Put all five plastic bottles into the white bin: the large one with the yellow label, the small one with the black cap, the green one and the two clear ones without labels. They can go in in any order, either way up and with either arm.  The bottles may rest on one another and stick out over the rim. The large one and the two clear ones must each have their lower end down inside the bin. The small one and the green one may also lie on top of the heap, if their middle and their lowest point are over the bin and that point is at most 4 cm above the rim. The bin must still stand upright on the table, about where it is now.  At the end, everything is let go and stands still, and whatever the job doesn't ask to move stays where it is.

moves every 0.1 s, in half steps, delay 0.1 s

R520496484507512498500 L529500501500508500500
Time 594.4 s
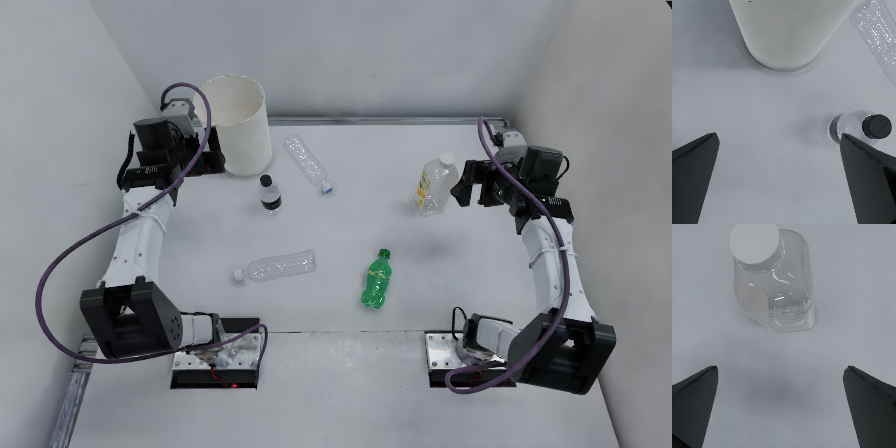C561 R578678378472557577596516524088 L420669391503554584600491502088

R540492469514524496500 L558502503500516500500
R560486455518532496500 L583502503500522500500
R576466456523536493500 L594502502498526499500
R582456463524536491500 L590502503498524499500
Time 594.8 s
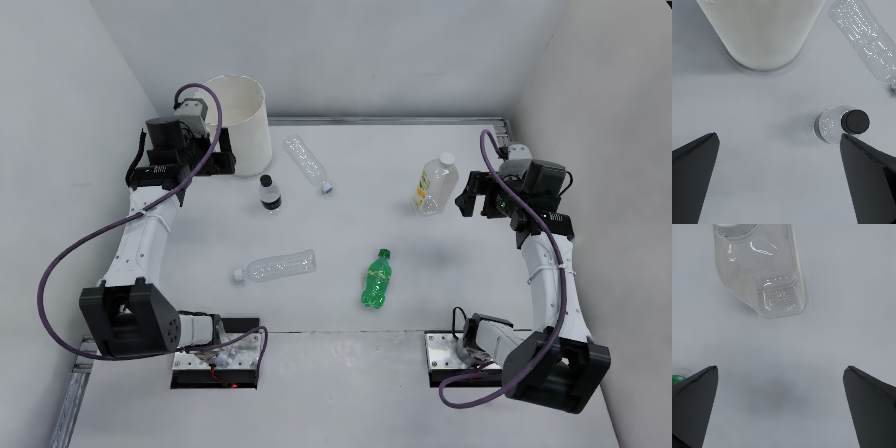C561 R583680371479556580598514515088 L428669391511554583599491493088

R582464464520534492500 L585502504499524497500
R579474461515534492500 L587500504501522498500
R578478457513532492500 L587494506503522499500
R575480454513532492500 L589490507505522497500
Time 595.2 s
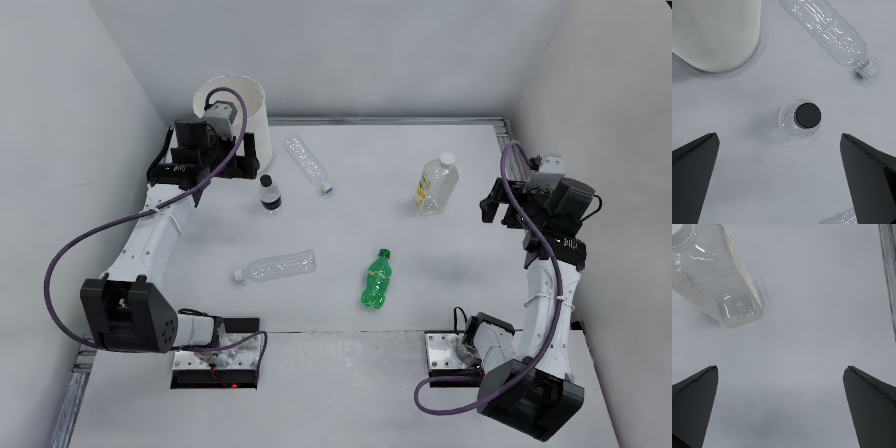C561 R595675365498549587599510497088 L443671391522556579597491479088

R572480450511532491500 L587486511505522497500
R567482451511532491500 L588480513508522496500
R565480450511530491500 L591472518510520497500
R543486468508520494500 L592464521514520496500
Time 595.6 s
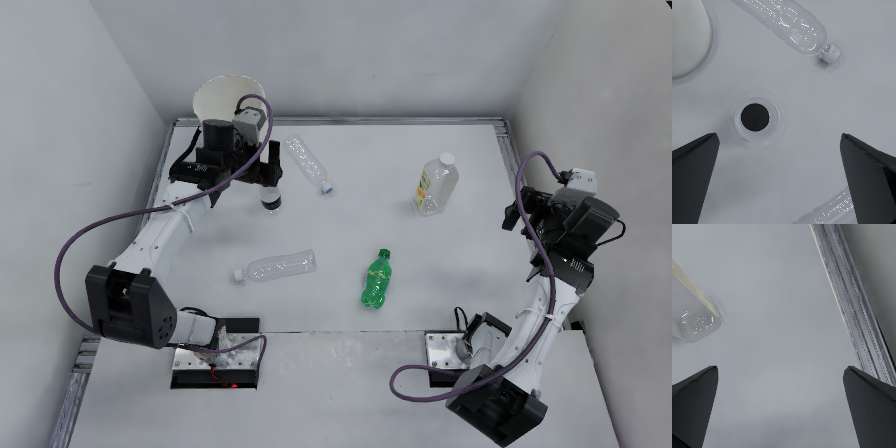C561 R608672357518543588597507477088 L457675389533560573594490466088

R520492484506508496500 L593458523516520495500
R500494500 L593458523517520493500
R497498503 L593458525517518493500
R497496503 L595456526517518493500
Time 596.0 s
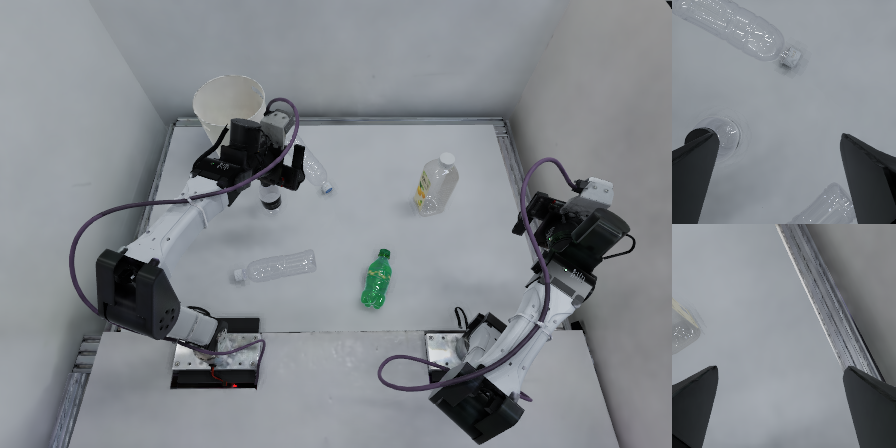C561 R612671353526541588595506469088 L471676389542560569589490455088

R497496503 L595456524518518491500
R497496503 L595456524518518491500
R499496504 L596458522518516491500
R499494502 L598458523518516491500
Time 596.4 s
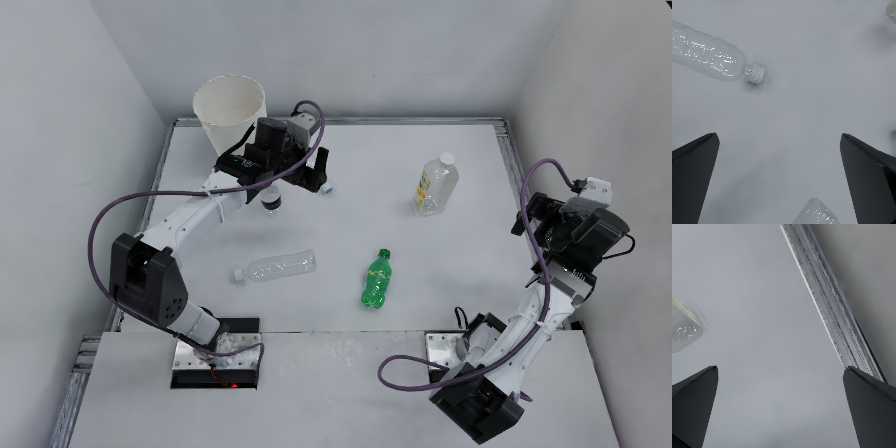C561 R612671353524540588595506471088 L485677389550558564583490445088

R501494503 L600458521518516489500
R502494501 L600458523518516489500
R502496501 L598456523518516489500
R502496501 L600456523518514489500
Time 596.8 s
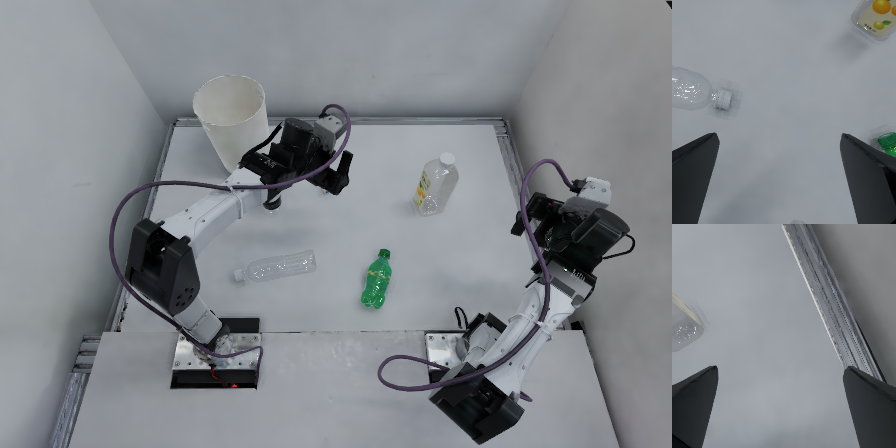C561 R611671354524540588596506472088 L499678389557557560577491436088

R502496501 L600456521519514487500
R501496503 L601458520521514488500
L601458520521514488500
L601458520521514488500
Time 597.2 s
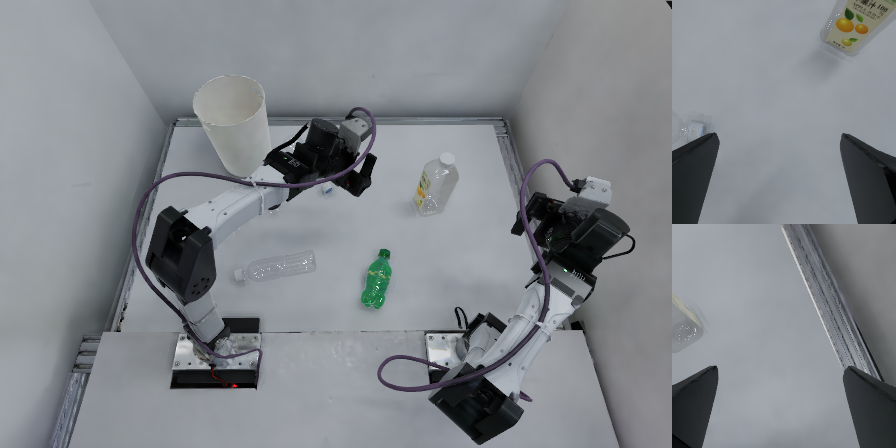C561 R612670354524540589596505472088 L513678389562554556570492430088

L602456522522514486500
L602458522522514486500
L603458520522514486500
L603458520523514487500
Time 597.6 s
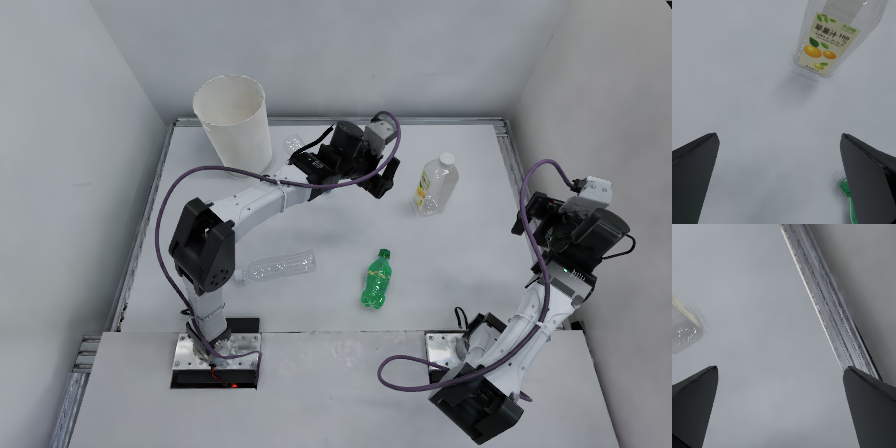C561 R612670354524539589596505472088 L527679389568551553565492424088

L604458518524514485500
L574456519522510486500
L567456521522510486500
L561454521522508486500
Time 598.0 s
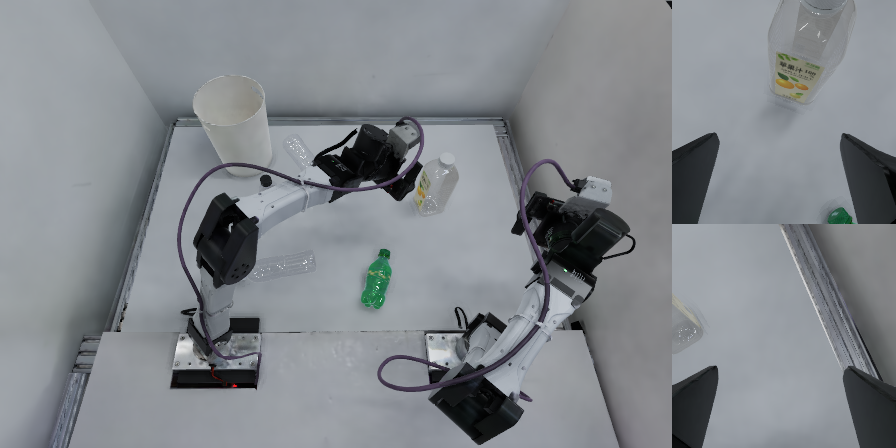C561 R612670354524539589596505472088 L540681389573548550559494419088

L567450521522508486500
L556454517519506487500
L551458511517506489500
L542458512517506489500
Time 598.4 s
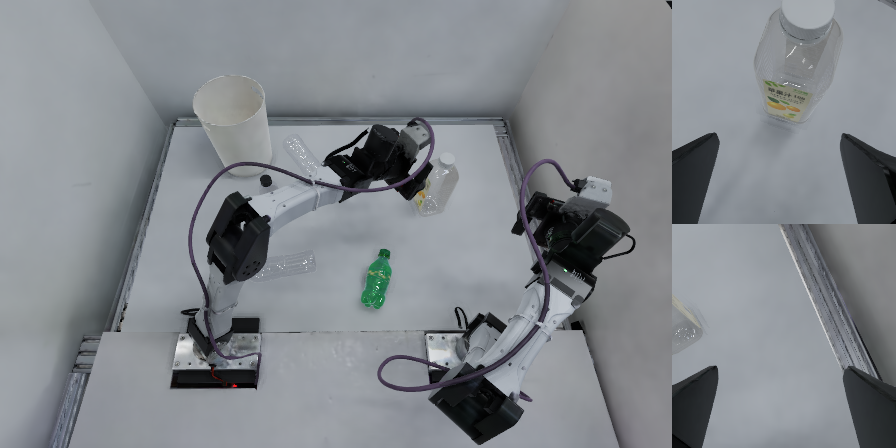C561 R612670354524539589596505471088 L547681391575544549556496417088

L541456516517506487500
L539456515517506487500
L537458515515506486500
L538456513515504488500
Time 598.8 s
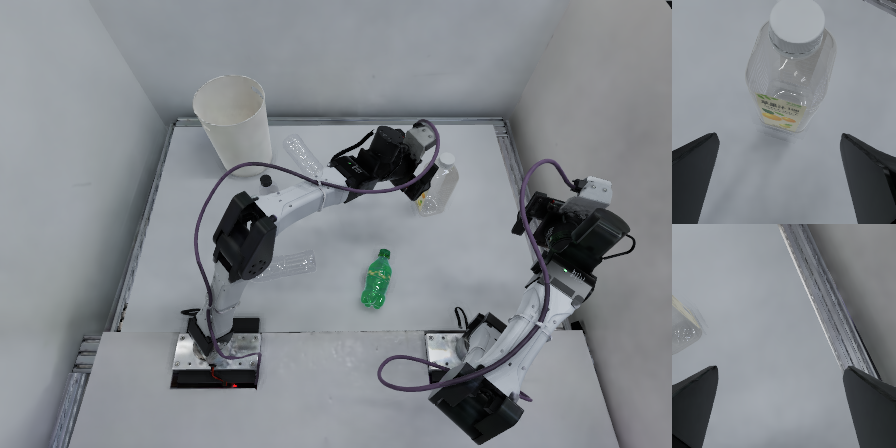C561 R612670354525539589596505471088 L550682391576543549555497417088

L539454511515506488500
L537454510515506488500
L531458508515504488500
L523460508514504490500
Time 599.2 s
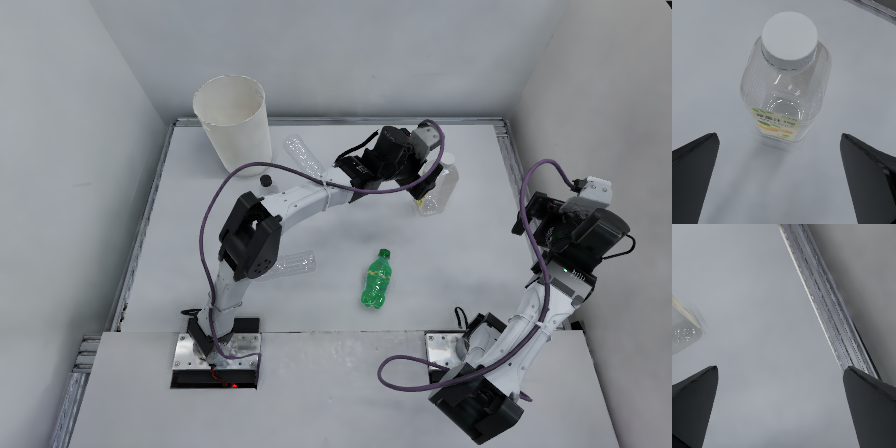C561 R612670354525539589596505471088 L553681392577541548554497416088

L520458509512504489500
L518458508512504489500
L518458508512502489500
L518460508512502489500
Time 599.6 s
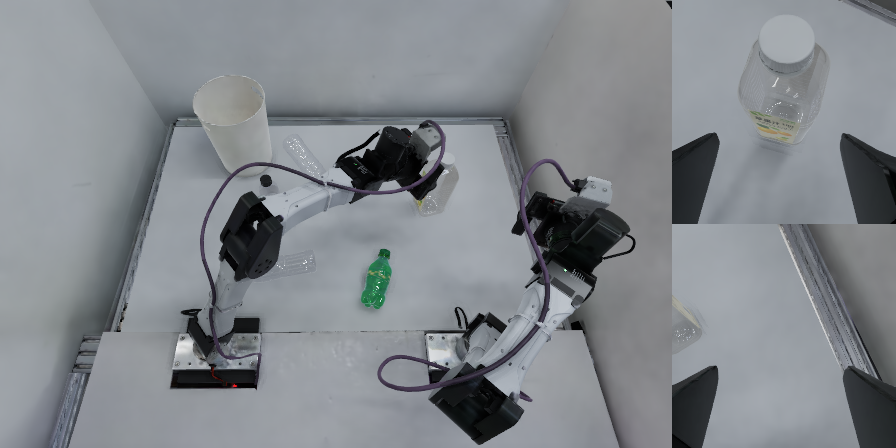C561 R612670354525539589596505471088 L554681392578540548554498416088

L516462508511502491500
L511472504508502494500
L506484502
hold
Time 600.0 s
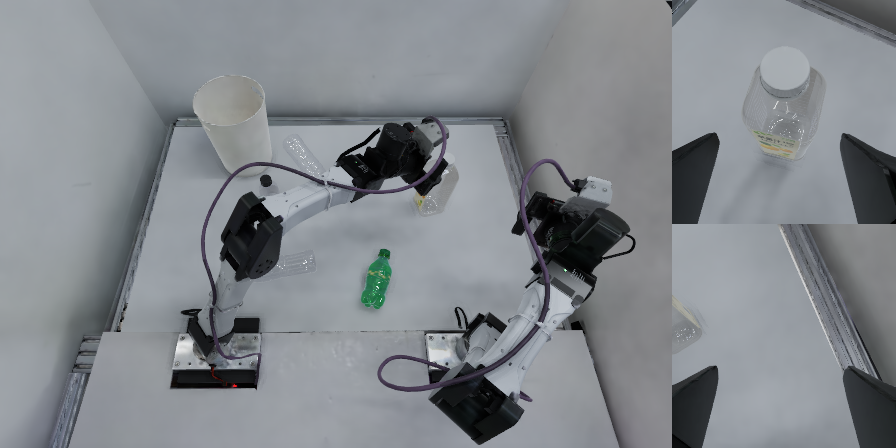C561 R612670354525539589596505471088 L556676393580535550553500415088

L498506499
L499506497
L499506497
L499506497
L498506499
L498506499
L499506497
L499506497
L498504499
L518508508498500499486
L538510519498500499486
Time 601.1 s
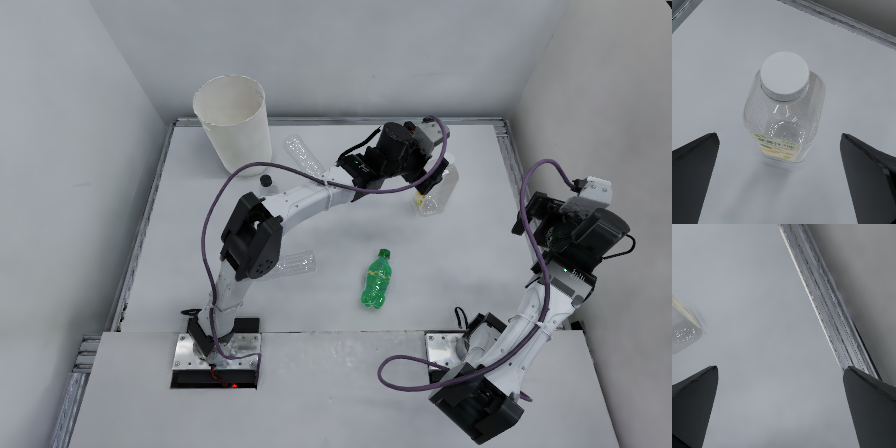C561 R612670354525539589596505471088 L557676393580534550553500415086

L552514526498500499489
L550518521
L530518510
L520512509
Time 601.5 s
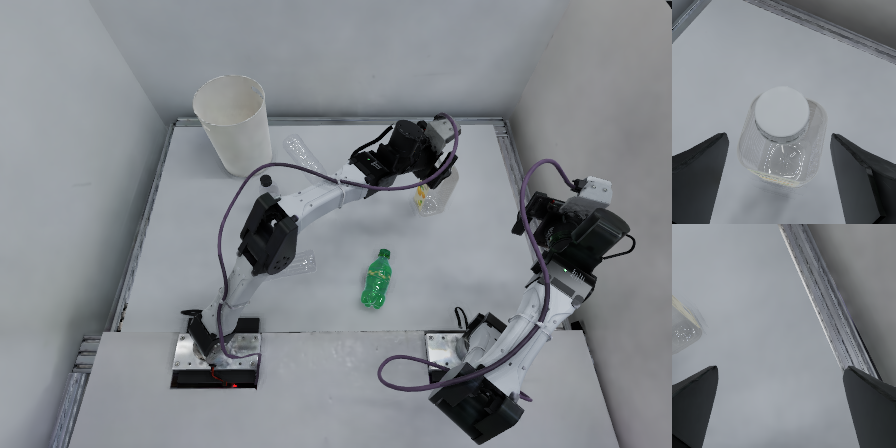C561 R612670354525539589596505471088 L565678397581532549552501414074

L514506509
L514500513
L511506510
L510512508
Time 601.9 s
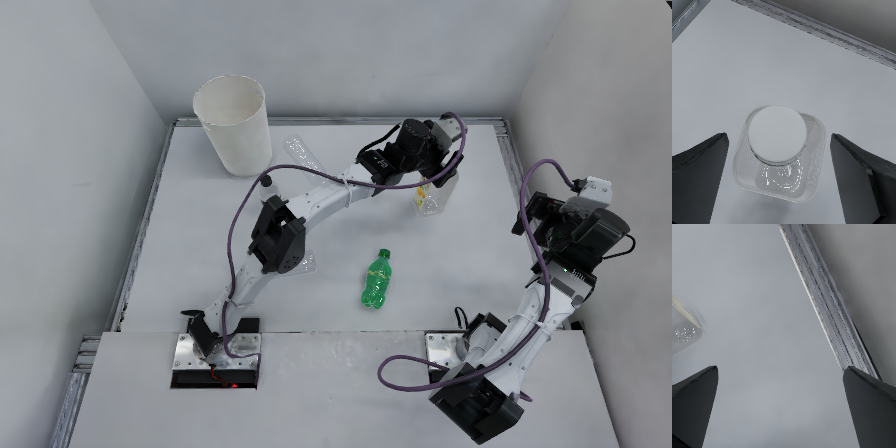C561 R612670354525539589596505471088 L568678399581532549551500414074

L508514507
L508510507
L508508507
L505506504
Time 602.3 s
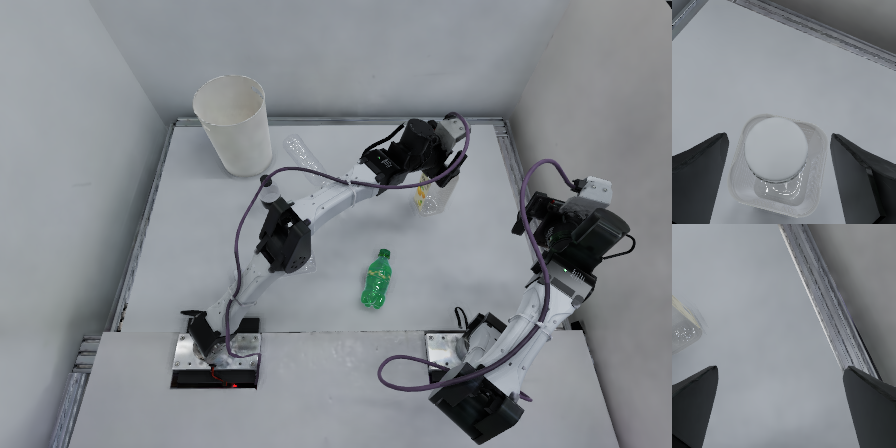C561 R612670354525539589596505471088 L571680400581533548551500414074

L499506502
L496504499
L496500501
L496500501
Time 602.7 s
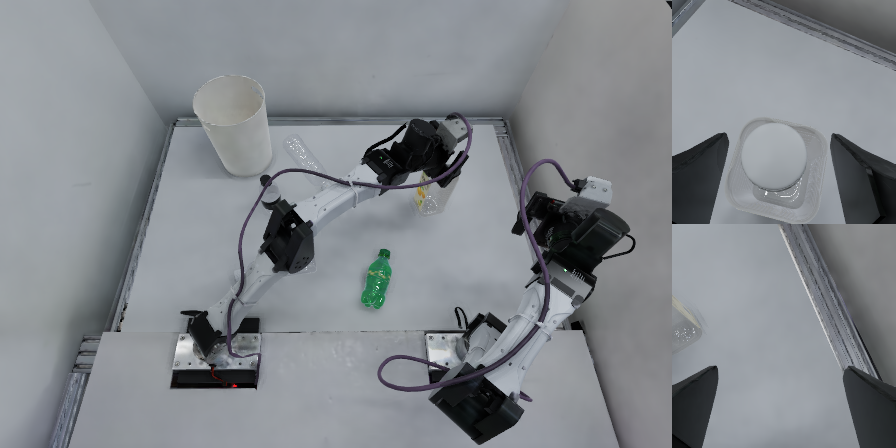C561 R612670354525539589596505471088 L571681401581533548551500414074

L496498501
L496500501
hold
L497498501498498499460
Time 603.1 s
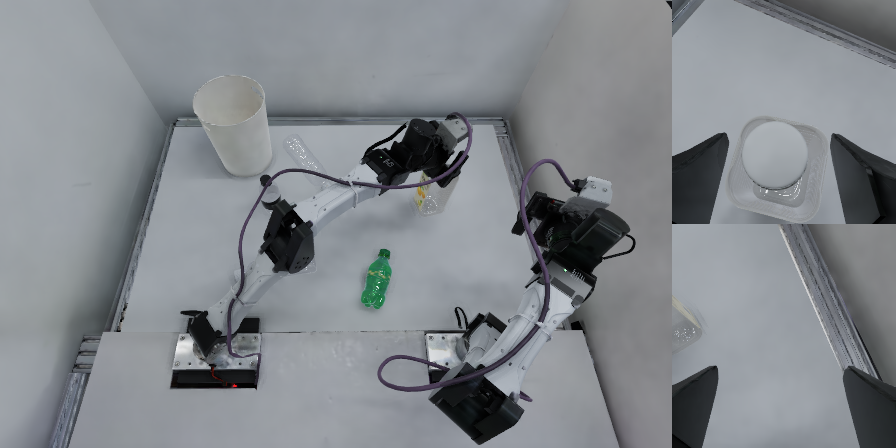C561 R612670354525539589596505471088 L571681401581534548551500414074

L498498499498498499460
L498498499500500500460
L498498499500500500463
L498498499500500500464
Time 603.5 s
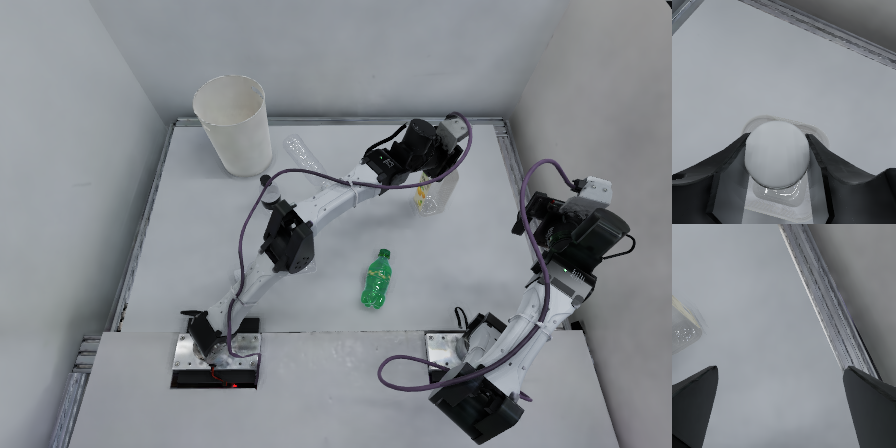C561 R612670354525539588596505471088 L571681401580534549552500415037

L498498499500500500464
hold
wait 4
L491472501503504499490
L482446504504508495490
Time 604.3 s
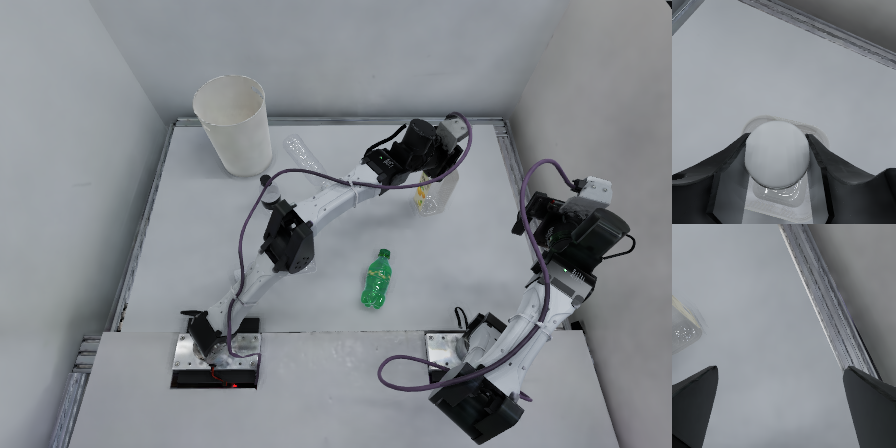C561 R612670354525539588596505471088 L571681401580534549552500415037

L465426509506510496490
L453404509506512494490
L437388517509512492490
L429370522511512491490
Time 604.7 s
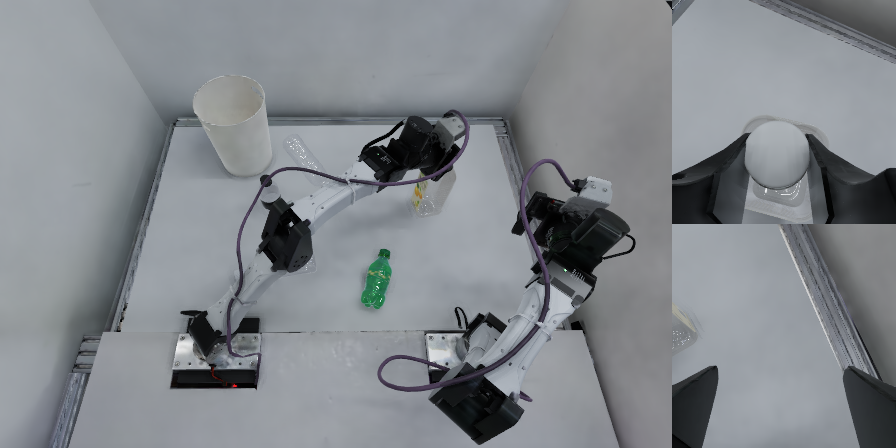C561 R612670354525539589596505471088 L568680401581536546550498414037

L425366521514512490490
L425374517516512491490
L426382513515512492490
L427388509515512492490
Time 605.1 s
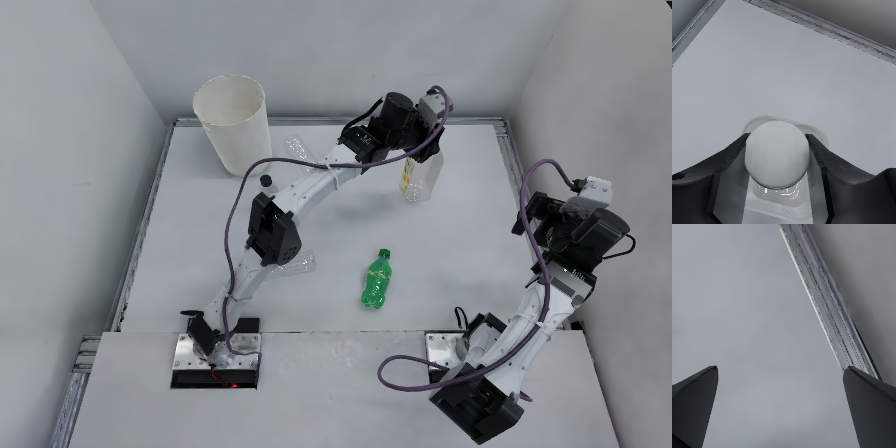C561 R612670354525539589596505471088 L558668406582534546549498413037

L427398509513512494490
L425408510513512494490
L423410510513512494490
L421406509515510494490
